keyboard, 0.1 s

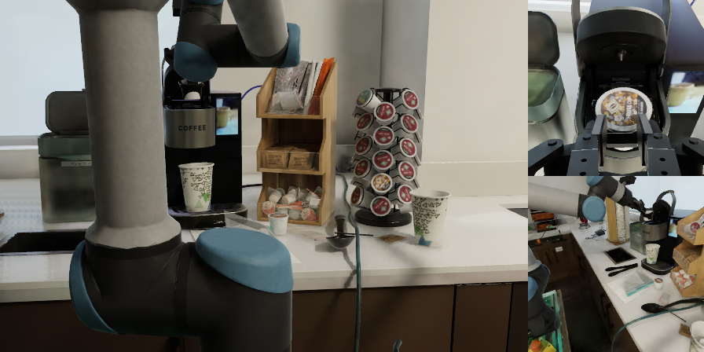R -161 7 1270, -19 53 82, 97 -1 24, 23. Camera 383, 0 19 98, 100 0 0

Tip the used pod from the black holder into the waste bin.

> a20 f16 s7 i2 q2 l3 x22
